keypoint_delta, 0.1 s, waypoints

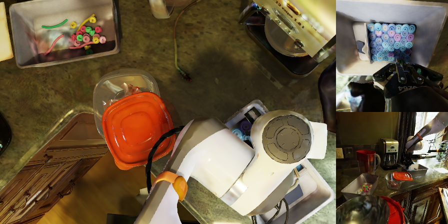R 75 939 0, 0 100 2, -63 -2 77, 13. Camera 999, -15 99 5, 99 16 0

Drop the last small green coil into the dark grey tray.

R472435503491499505508500485
